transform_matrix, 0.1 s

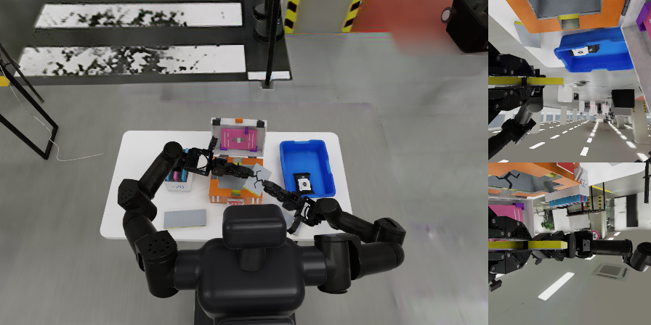R 384 -96 224, 48 84 27, -5 -28 96, 13. L 423 -33 244, -14 -95 -29, -5 -29 96, 13. Camera -129 30 1339, 49 -3 -87, -3 -100 2
right matrix: -0.878 -0.046 0.477 0.384 0.469 -0.284 0.836 -0.096 0.097 0.958 0.271 0.224; gripper: 0.013
left matrix: 0.989 -0.047 -0.142 0.423 -0.149 -0.285 -0.947 -0.033 0.004 0.957 -0.289 0.244; gripper: 0.013

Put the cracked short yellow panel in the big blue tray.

right matrix: -0.877 -0.046 0.478 0.384 0.470 -0.280 0.837 -0.096 0.095 0.959 0.267 0.223; gripper: 0.000
left matrix: 0.988 -0.048 -0.149 0.422 -0.156 -0.286 -0.946 -0.033 0.003 0.957 -0.290 0.245; gripper: 0.035
